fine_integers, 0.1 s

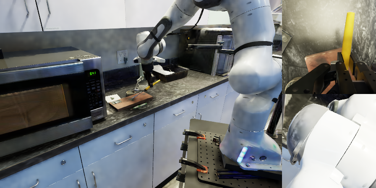R 467 -400 95, -14 -11 -98, -67 74 1, 15. Camera 232 610 496, 26 -87 -41, -96 -28 -1
46745,-39983,9492,10634,-27750,879,1547

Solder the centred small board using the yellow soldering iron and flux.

46695,-40302,9671,10604,-27818,892,2
